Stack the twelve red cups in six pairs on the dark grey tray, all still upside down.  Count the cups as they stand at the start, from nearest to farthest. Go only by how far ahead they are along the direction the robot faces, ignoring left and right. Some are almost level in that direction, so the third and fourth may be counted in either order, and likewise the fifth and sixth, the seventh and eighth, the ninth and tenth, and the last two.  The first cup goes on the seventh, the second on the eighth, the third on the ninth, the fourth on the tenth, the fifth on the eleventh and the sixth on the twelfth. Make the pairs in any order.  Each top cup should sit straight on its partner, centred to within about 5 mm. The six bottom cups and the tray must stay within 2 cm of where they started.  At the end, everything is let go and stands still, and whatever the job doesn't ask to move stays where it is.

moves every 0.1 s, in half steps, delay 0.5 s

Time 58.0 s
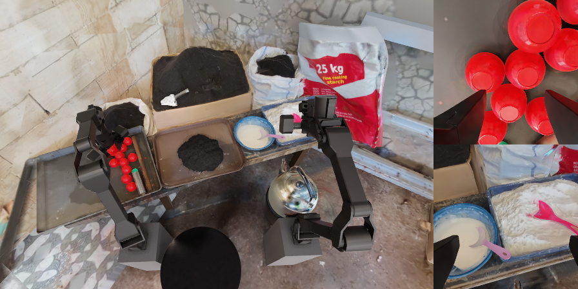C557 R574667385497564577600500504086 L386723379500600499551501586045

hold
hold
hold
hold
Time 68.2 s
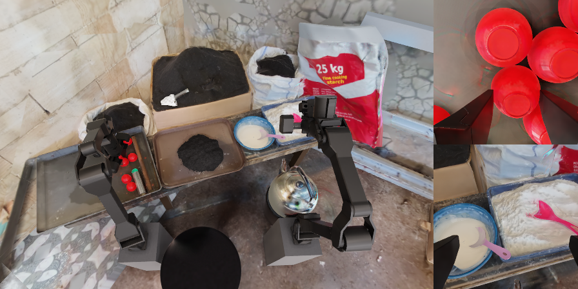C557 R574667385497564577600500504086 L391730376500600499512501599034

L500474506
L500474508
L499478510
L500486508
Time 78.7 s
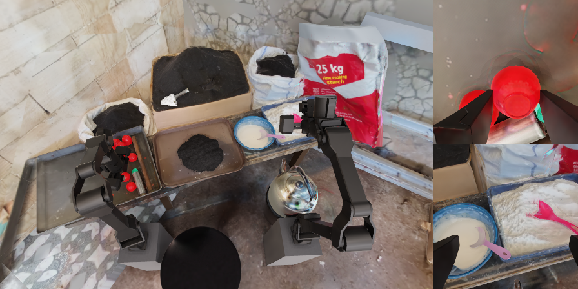C557 R574667385497564577600500504086 L398726355500600499507501600034

hold
hold
L499500504500502500500
L494498511500510500500
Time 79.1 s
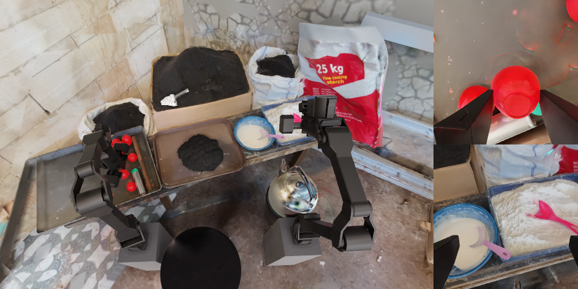C557 R574667385497564577600500504086 L398722357500600500507500600034

L490494521500520500500
L486492531499530501500
L483492539499538501500
L478492546499544501500
L476494549501548501500
L476496549500550500500
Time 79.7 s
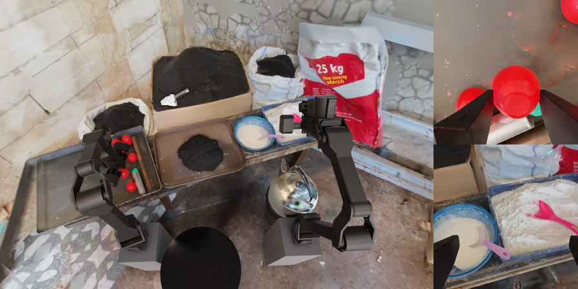C557 R574667385497564577600500504086 L397722358500600500511500599034

L477498551499550501500
L478500549499548501500
L478502544499546501500
L480502539501542501500
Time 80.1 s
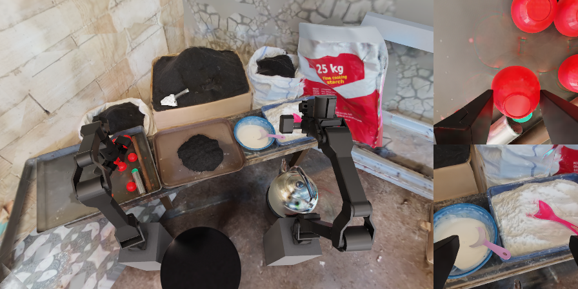C557 R574667385497564577600500504086 L393721367500600499537501593034

L483502531500536500500
L487504524500526500500
L493502515499516501500
L497502506500506500500
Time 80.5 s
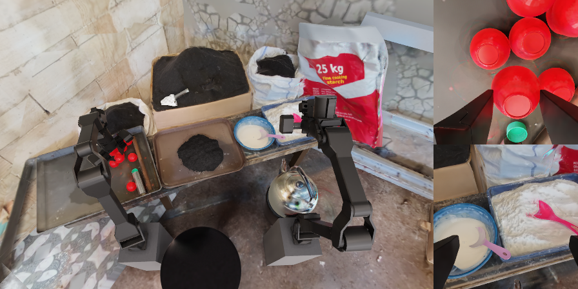C557 R574667385497564577600500504086 L389721377500600499566501575034

hold
hold
hold
hold
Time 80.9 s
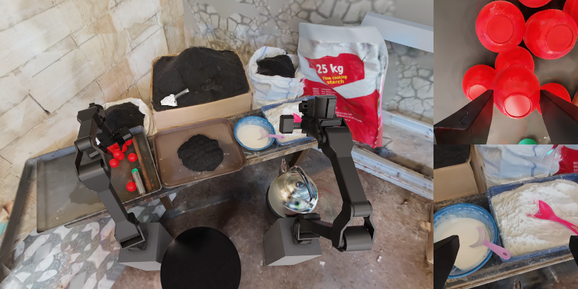C557 R574667385497564577600500504086 L386722383500600499581501559034

L497502506
L496504513
L494510511
L497514506
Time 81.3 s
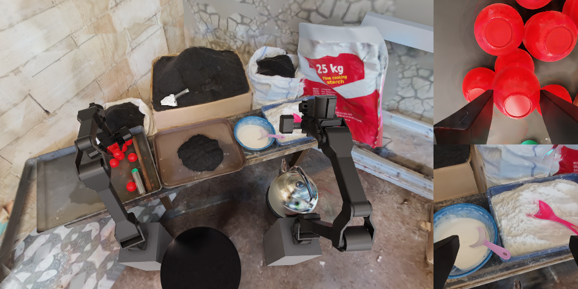C557 R574667385497564577600500504086 L386722383500600498582501558034

L499516501
L499516501
L500512500
L500508500
L500506500500500500513
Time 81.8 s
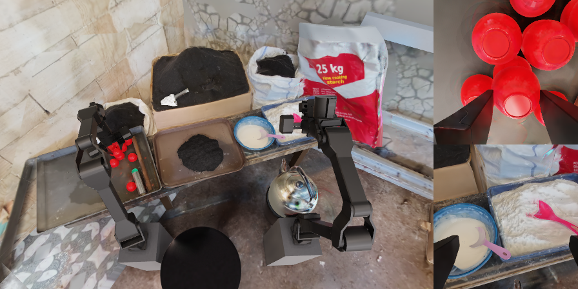C557 R574667385497564577600500504086 L385723385500600499582501558034

L500502500500500500513
L500498500500500500507
L499496499
L500490500
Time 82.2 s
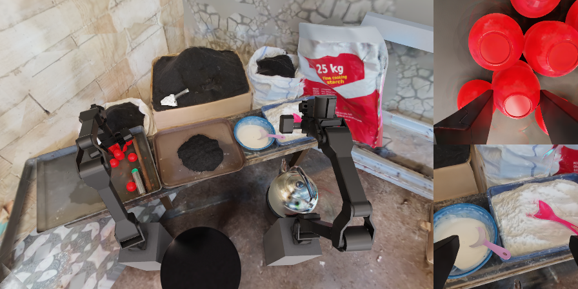C557 R574667385497564577600500504086 L385726385500600499582501558034

L500482500
L500476500
L499478496
L499480493
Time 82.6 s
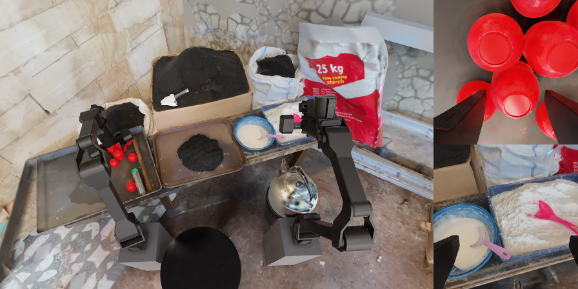C557 R574667385497564577600500504086 L385726385500600499582501558045

L494482489
L496490493
L497496497
hold
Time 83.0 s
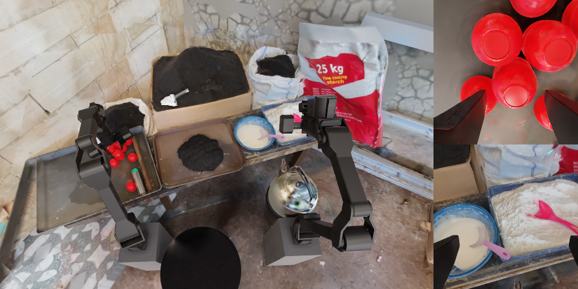C557 R574667385497564577600500504086 L385723384500600499582501558045

hold
L500500500500504500500
L497500494501516501500
L494502489501530501500
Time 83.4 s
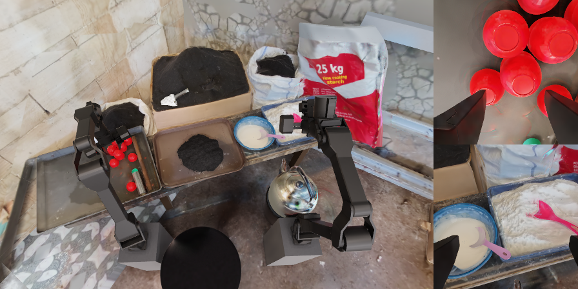C557 R574667385497564577600500504086 L384720383500600499582501558045

L492506483500540503500
L490508482500546503500
L492506480500548503500
L492506480500546503500
L494506483500538503500
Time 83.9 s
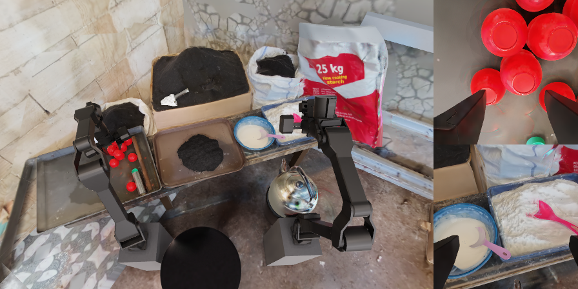C557 R574667385497564577600500504086 L384720382500600499586501552045

L496504490501522501500
L499502496500508500500
hold
hold
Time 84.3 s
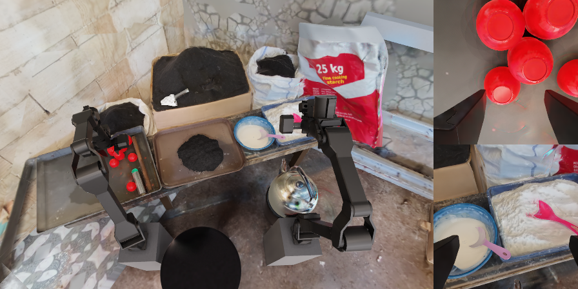C557 R574667385497564577600500504086 L383721379499600500597501523045

hold
hold
L496506493
L490512487
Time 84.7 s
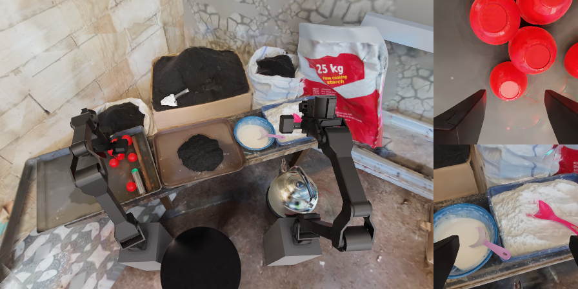C557 R574667385497564577600500504086 L382722377499600501600501509045

L494520491
L497524497
L500524500
L500526500
L500522500
L501520499
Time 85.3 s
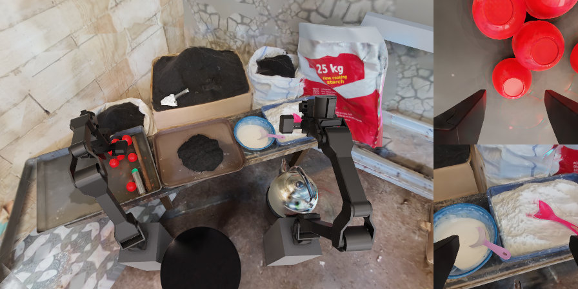C557 R574667385497564577600500504086 L381723376499600500600501509045

L501514499
L501510499
L500502500500502500486
L500502500500502500486
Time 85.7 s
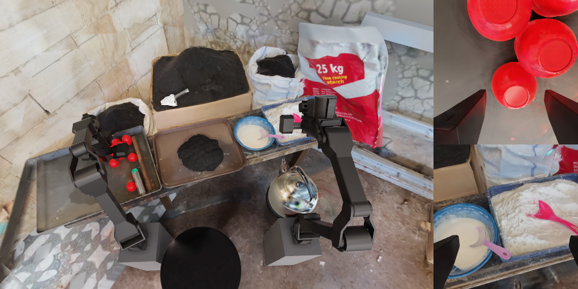C557 R574667385497564577600500504086 L381728375499600501600501509045

L500500500500500500495
hold
L500494500
L500486500
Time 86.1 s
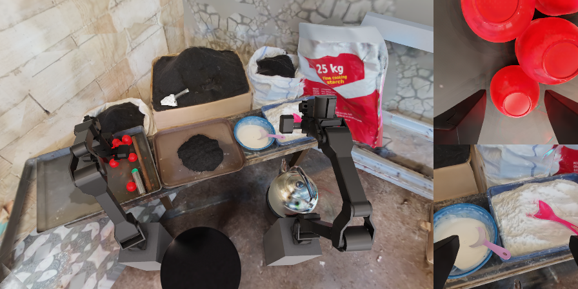C557 R574667385497564577600500504086 L381730375499600501600501509040

L500478500
L501472501
L501472499
L500470500
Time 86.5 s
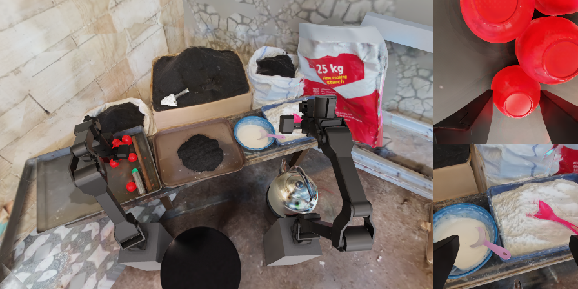C557 R574667385497564577600500504086 L381730375499600501600501509034

L500470500
L499470501
L499472507
L498472513
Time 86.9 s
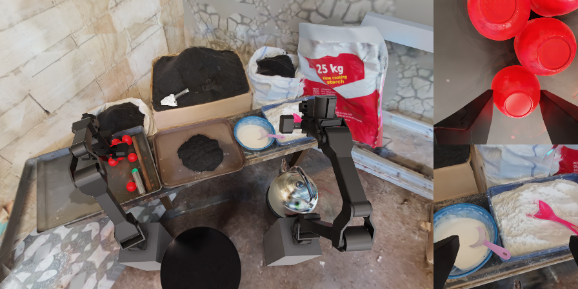C557 R574667385497564577600500504086 L381727375499600500600501509034

L499484510
L499496504
hold
hold
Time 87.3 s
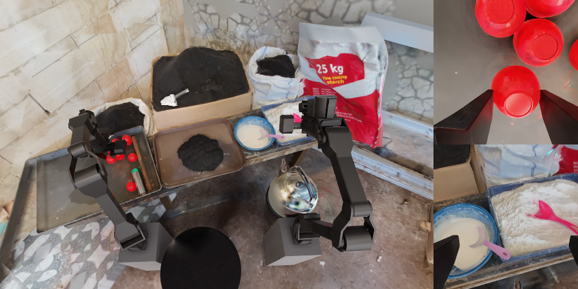C557 R574667385497564577600500504086 L381720376499600500600501509034

hold
L500498506
L496496521501502501500
L490494544
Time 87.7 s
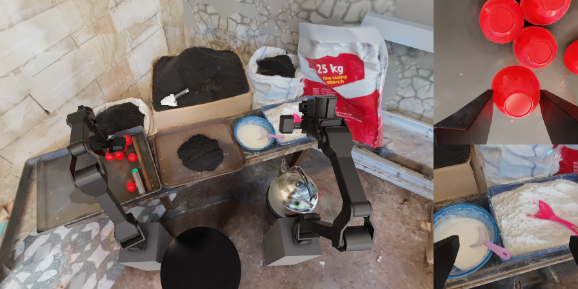C557 R574667385497564577600500504086 L381718377499600500600501509034

L487492561501504501500
L488492568
L491498571503504500500
L494502568
L497504557500504500500
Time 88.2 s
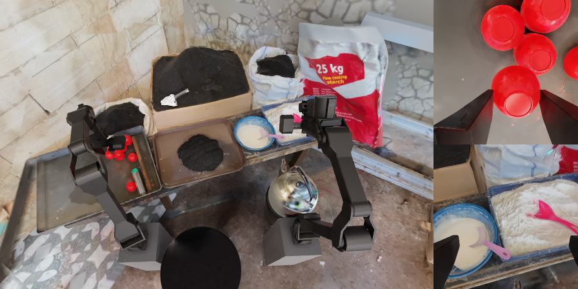C557 R574667385497564577600500504086 L380717380499600501600501508034

L497504542
L497504525501502501500
L499502510
hold
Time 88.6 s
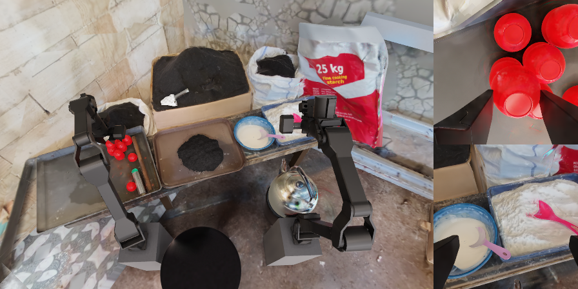C557 R574667385497564577600500504086 L378717394498600502600502506034

hold
hold
hold
L499506504
